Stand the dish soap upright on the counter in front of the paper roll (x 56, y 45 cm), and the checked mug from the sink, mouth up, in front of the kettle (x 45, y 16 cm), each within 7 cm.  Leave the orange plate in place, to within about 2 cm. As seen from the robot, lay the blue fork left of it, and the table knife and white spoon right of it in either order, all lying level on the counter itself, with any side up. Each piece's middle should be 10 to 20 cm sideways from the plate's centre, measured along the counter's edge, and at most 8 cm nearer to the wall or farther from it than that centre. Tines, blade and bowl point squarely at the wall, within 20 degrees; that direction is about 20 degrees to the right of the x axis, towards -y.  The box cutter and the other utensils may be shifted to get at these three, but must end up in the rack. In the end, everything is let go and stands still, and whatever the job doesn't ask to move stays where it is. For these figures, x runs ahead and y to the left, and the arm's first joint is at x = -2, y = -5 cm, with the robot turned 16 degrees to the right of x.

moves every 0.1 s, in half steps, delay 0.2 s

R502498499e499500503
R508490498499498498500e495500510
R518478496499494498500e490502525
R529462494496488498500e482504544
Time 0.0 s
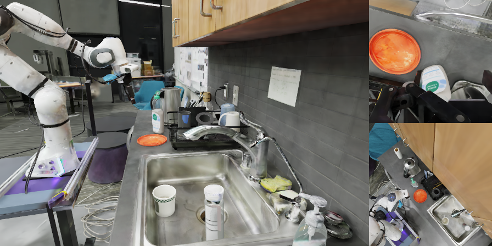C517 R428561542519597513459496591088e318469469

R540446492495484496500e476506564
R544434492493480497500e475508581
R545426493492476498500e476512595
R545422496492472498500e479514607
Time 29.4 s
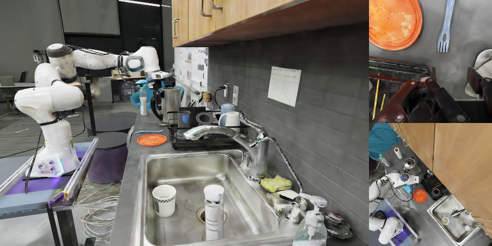C517 R465568555519598500470506595051e333507551

R565440495471448441500
R564438498471450438500
R566438500473450437500
R566438500473450437500
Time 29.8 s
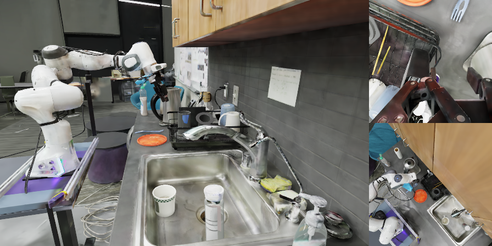C517 R474560557541591498454523586051e328509550

R563438499473450437500
R568446500472452440500
R572452503473454441500
R585490504476464454500
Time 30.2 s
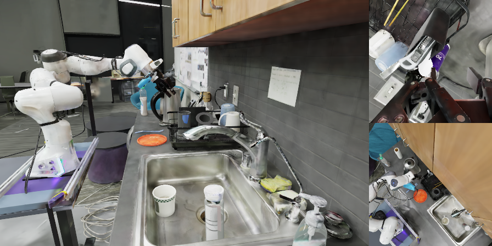C517 R485551559567575505444545570051e325514551

R601526504481474465500
R595542505484486477500
R587542508486492485500
R559520508488496488500
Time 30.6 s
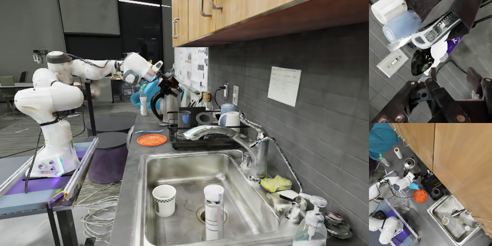C517 R495551560579560513444561557051e329517554

R535500511491496489500
R516488514492496491500
R506486513494496490500
R504486510493498493500
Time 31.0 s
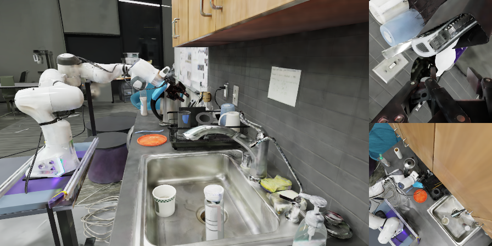C517 R504557560580559513445563554051e338520557

R503488505493498493500
R502492503493498493500
R501496502495500496500
hold
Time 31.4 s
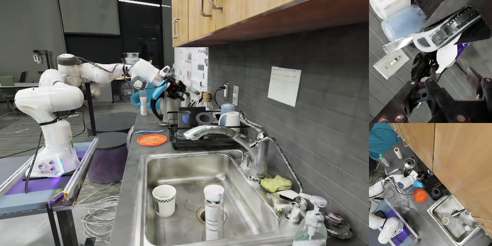C517 R504556561581557513445565553051e338520557

hold
hold
hold
hold
